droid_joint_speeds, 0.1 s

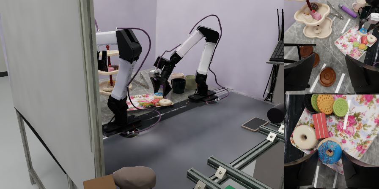R joints 43 80 32 -16 -37 -46, 139 -65 44, -14 69 -71, 98 18 -3, 64. L joints 26 72 65 -76 70 83, 250 270 247, 45 -83 -34, -88 -47 0, 85. Camera -881 879 583, 73 -58 -36, -62 -78 0

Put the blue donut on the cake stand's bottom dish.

[-0.01, -0.16, 0.22, -0.28, -0.01, -0.01, 0.35, 0.00, 0.00, 0.00, 0.00, 0.00, 0.00, 0.01]
